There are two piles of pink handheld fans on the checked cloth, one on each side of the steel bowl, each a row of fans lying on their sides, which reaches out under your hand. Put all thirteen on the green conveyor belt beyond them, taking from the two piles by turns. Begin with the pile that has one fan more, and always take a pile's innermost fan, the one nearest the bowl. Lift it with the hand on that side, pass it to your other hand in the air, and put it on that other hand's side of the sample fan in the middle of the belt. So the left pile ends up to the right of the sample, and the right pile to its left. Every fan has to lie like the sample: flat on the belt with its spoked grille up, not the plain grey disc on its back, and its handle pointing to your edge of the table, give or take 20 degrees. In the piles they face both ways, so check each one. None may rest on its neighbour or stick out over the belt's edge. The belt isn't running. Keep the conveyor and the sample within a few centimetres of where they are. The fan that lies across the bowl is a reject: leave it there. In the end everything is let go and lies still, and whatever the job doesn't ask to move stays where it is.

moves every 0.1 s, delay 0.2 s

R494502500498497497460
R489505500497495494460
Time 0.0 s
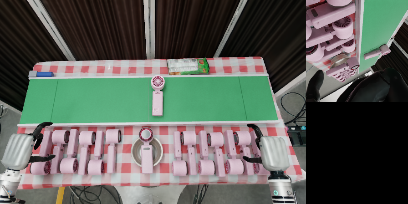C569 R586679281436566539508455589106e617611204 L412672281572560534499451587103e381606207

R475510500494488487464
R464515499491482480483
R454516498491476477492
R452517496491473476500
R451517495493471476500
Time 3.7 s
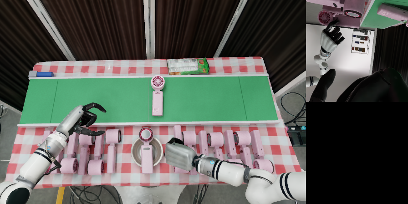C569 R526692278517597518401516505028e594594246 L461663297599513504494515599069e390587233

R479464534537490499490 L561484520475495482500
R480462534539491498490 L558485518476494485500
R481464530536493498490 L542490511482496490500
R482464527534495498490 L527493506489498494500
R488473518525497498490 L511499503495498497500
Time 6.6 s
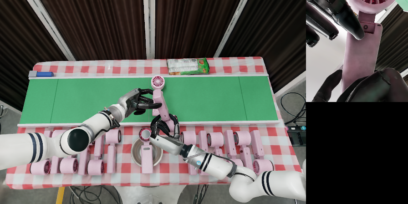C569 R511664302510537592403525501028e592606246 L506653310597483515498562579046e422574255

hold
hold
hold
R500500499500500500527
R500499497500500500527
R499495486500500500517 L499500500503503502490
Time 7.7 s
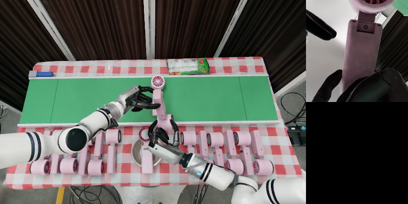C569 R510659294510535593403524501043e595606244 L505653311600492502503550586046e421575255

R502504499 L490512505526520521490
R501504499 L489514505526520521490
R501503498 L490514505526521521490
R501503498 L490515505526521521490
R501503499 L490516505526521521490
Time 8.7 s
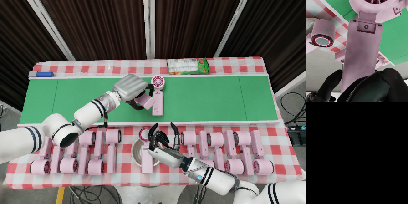C569 R510659292510536593403524501044e596606243 L493670316551582472564486576046e419585256

L494520504527523518490
L493521504527523518490
L495521502526523516490
L495521502526523514490
L497520500520519510490
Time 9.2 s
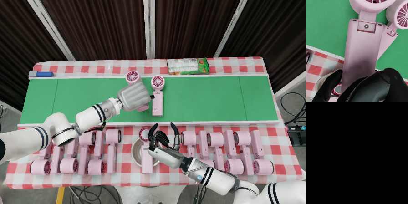C569 R510659292510536593403525501044e596606243 L488680320514599505592485537046e422593258

L499520498514514507490
L501521499508508503490
L502526497502503501490
L502529497
L502530497
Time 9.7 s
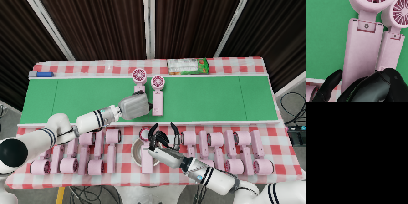C569 R510659292510536593403525501044e596606243 L487691320505597526599491514046e425606257

L502528497
L502525497
L503516498
L502509498
L502502498500500499518
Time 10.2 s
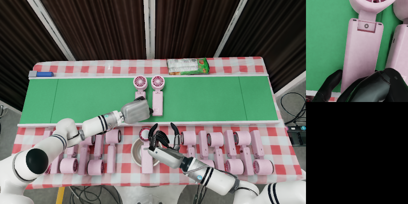C569 R510659292510536593403525501044e596606243 L487703320504597525599492514046e428618255

L501498499501500499518
L501498499501500499513
L499499501500500500505
hold
hold
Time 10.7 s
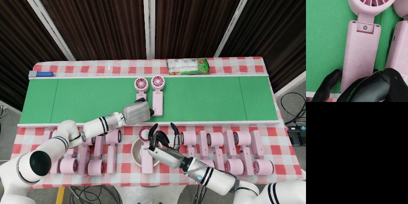C569 R510659292510536593403525501044e596606243 L488703320506597525599491514053e429620254

hold
hold
L500490500
L500481500
L496465496499501500500
L492457490497502501500
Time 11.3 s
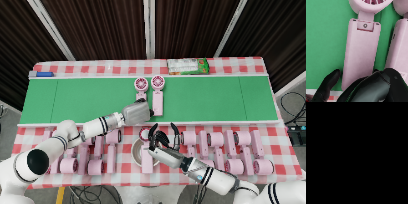C569 R510659292510536593403525501044e596606243 L488701319505597525599491513053e428616255

L482460475492505504490
L475468461488508506490
L467484448486511509500
L464493443485512509500
L463510440484512510500
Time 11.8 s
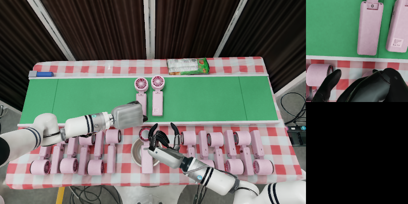C569 R510659292510536593403525501044e596606243 L478684302500600508600500503049e421591257

L464520442485511509500
L468529447486509508500
L471533453488508508500
L481527467491506506500
L489519478494503503500
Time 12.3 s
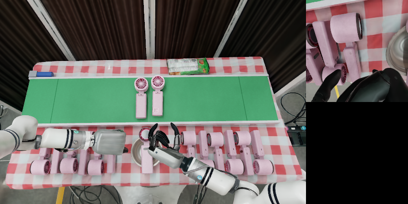C569 R510659292510536593403525501044e596606243 L462693277485598485598512486049e419585256

L496509491
L498504495
hold
hold
hold
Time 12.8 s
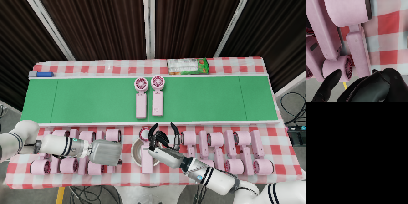C569 R510659292510536593403525501044e596606243 L458699270481596479597515481049e420590257

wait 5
L500508500
L500516500
L501525499
L501529499
L501523498
L502515498
L502505500500500500463
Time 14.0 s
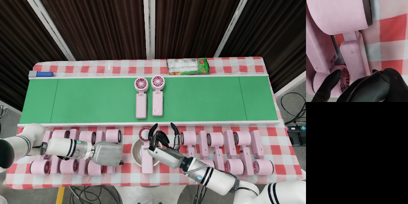C569 R510659292510536593403525501044e596606243 L458710270480596479597516481049e420599257

L501499499500500500463
L501497500500500500485
L500498502500500500485
L500488503500500500485
L501478502
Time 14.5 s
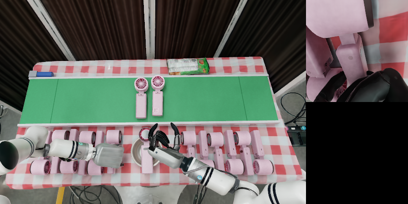C569 R510659292510536593403525501044e596606243 L458712269480596479597516481030e420600257

R499502501500499496524 L502464504502499499490
R499504503501499491524 L502455506503498499490
R498508508503496482514 L508458519508490497490
R498511511505493474505 L514465529512482495490
R498512514509489469500 L518471537514473491490
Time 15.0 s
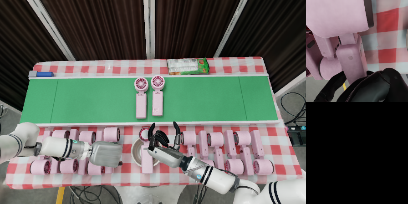C569 R510661293512533593406534500063e594602245 L459697270483597481598514484030e418589256

R497513514511486468500 L520474543516468489490
R498510515515483468500 L519475542513465487490
R498508515517482470500 L518474540509465485490
R497506516519481472500 L519473539507464482490
R497505517520481473500 L522471538506464480490
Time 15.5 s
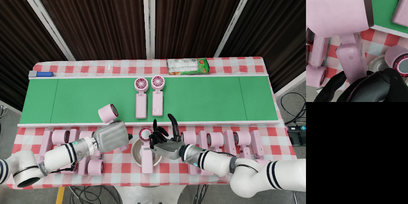C569 R509667300497504600443582495064e582585251 L470682291505600507592493538030e406588249

R497503518522481474500 L523471538502464479490
R497502518522481476500 L526470539500465479490
R497501517521483479500 L530473537495469483490
R497500516521485482500 L534477533489472487490
R498500512515491488500 L533483527486479495490
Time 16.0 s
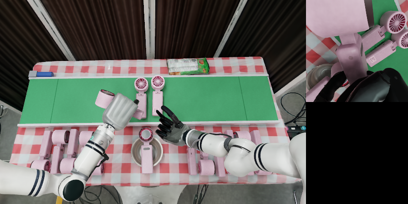C569 R508668308462477590479597516064e571578254 L480669310526594521552469579030e412602252

R499500508509495493500 L533488519484485500490
R498500503504498497500 L524492511487492502490
R499499501 L518494506491496501490
R498499500 L507497503496498501490
L503496502
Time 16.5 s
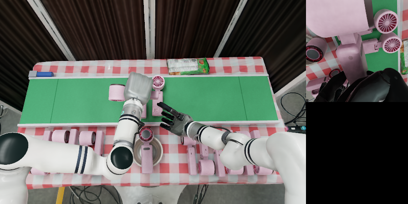C569 R507668313447468579492594533064e563578256 L493663321525597507524487596030e433598260

L501497501
L501497501
L501497501
L501497501
L501497501
L501498501
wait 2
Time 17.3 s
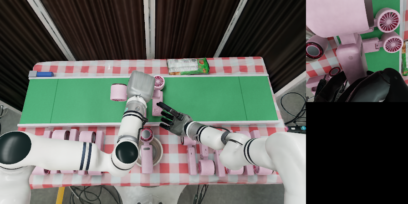C569 R507668313447468579492594533065e563577256 L494663321524597505523489597030e436596261

hold
R496498505
R492496511499500500500
R487493517
R486492519
R489493515
R492496509
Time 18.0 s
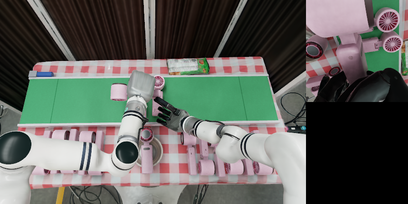C569 R504666318448469580492595532065e562577256 L494663321524597505523489597030e436596261

R497498504500500499460 L500498500
R499497502500500499460 L500497500
R500498501500500500480 L499498500
R500499500500499500484
R501499500500500500484
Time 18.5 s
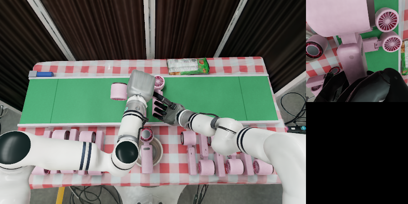C569 R501664321448469580492595532046e562577256 L494662321524597506523489597030e436596261

R501499500501500500484
hold
hold
hold
hold
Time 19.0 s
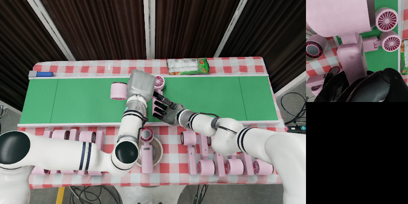C569 R501664321448469579492594532046e562577256 L494662321524597506523488597030e435596261

L499499500499500500528
L499498499499500500528
R503502500497502502490 L496486499500500500517
R504504500495505506490 L495476498500501500505
R511508501490511512490 L494472500
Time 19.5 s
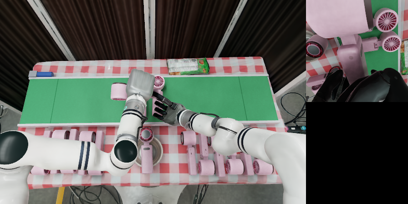C569 R501664321449470581491595530046e563578256 L493660321524597505524490597046e434594261

R516512501485518518490 L495477499
R518515499482520522490 L498488499
R518516499480522525490 L500496500
R517515499481520525490
R517513500481520526490
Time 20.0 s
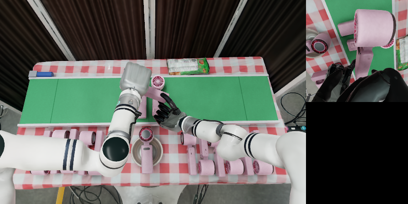C569 R509670321480481596471595512046e570585256 L491651321524597505524489596046e431588260

R516512499481519527490
R515512499481518527490
R514511499482517527490
R513510499482516528490
R513510499481515529490
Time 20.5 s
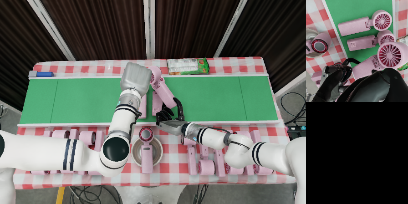C569 R518679320517519597431572498046e580596254 L491651321524597505524489596046e431587260

R512509499482514529490
R512508499483512529490
R511507498484511529490
R509506499488508523490
R506508499492506517490
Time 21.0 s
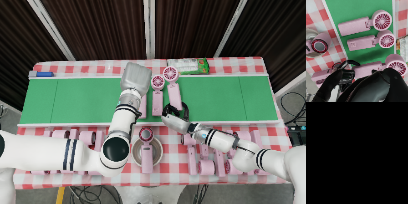C569 R525685320518565574403522504046e584608250 L491651321524597505524489596046e431587260

R502515500496503509490
R501522500499501504490
R500527499
R500529499
R499526499
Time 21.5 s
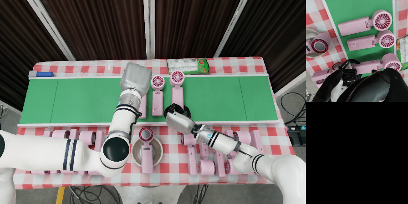C569 R527694319511573568401507508046e583621246 L491651321524597505524489596047e431587260

R499522500
R500514500
R500508500
R500501500500500501516
R500498500500500500516
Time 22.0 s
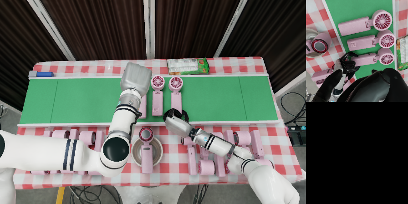C569 R527704319510573568401507507046e577632242 L491651321524597505524489596047e431587260

R500497500500500500512
R501498501500500500505
hold
hold
hold
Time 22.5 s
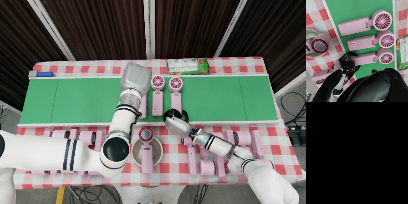C569 R526704319510573568401507507051e578631243 L491651321524597505524489596047e431587260

hold
R501490501
R500481501
R502471494496500501500
R505467484492499501500
R511478465483498501491
R516493449476497501491
R520507437472497499500
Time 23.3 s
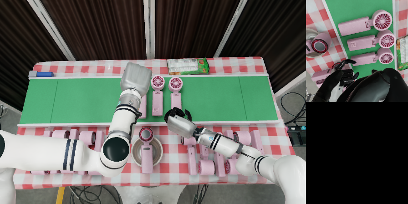C569 R528692314508579561400506505051e586615247 L491651321524597505524489596047e431587260

R521511434471497498500
R520514436472498497500
R520516441475498496500
R514513458483499497500
R509508474490499498500
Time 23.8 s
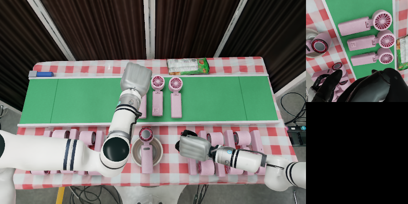C569 R538696283508598516400508498048e592596247 L491651321524597505524489596047e431587260

R503503489495500499500
R501501496
hold
hold
hold
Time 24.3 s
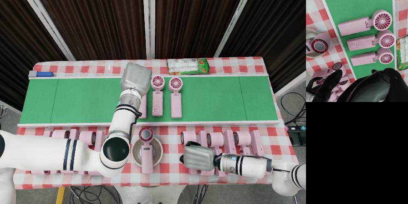C569 R541699273510599502401510496048e592594247 L491651321524597505524489596047e431587260

R500508499 L502503496496500497524
R500516499 L504505493492500495524
R500525499 L505509486482498489513
R500529500 L508512479474497483500
R499523499 L510513473468493480500
R498515499 L511512470466489480500
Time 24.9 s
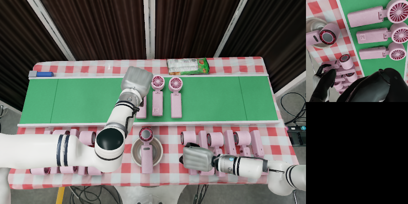C569 R541706273511599502401511496048e592600247 L494654316535593487523505597067e428587259

R498505500500500501464 L511508468466484481500
R499500500500500501464 L510507469466481483500
R499498500500500501487 L509506470467477485500
R500498500500500500486 L509506470468474487500
R500490500500500500486 L508505474471471489500
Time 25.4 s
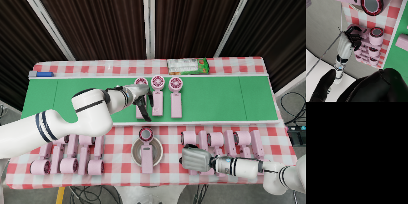C569 R541711273510599502401510496027e591604247 L499660300572553456507558581067e424589258

R499481500 L507504477474468491500
R499467503501501501490 L505503481478467493500
R499458504 L504503483480467494500
R497458514504508500490 L503503487483466495500
R495463522506515500490 L503503490486466496500
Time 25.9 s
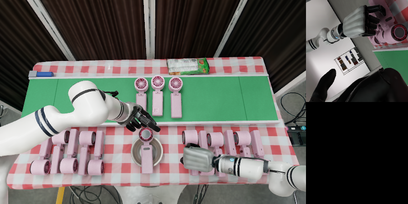C569 R541700273510599502401510497027e593596246 L504661289597524491482588544067e422593258

R494471529506523502490 L503502493490467495500
R493476535506528503490 L502502496492467495500
R493479533504531505490 L501501498494467494500
R491479531503530507490 L500501500496468494500
R488478528502530508490 L500501500498469493500
